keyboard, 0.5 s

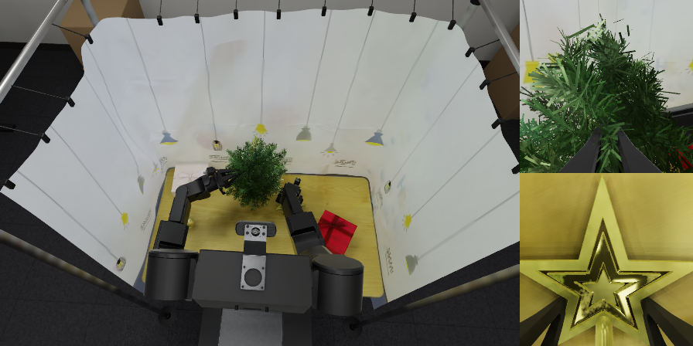R 142 1366 640, -1 100 6, 90 3 -43, 69. L -85 1067 641, 91 -18 36, 37 0 -93, 12. Camera 1380, 0 86 51, 100 0 0

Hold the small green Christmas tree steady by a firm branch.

R> d13 r24 s1 i1 l1 x7 L> x7
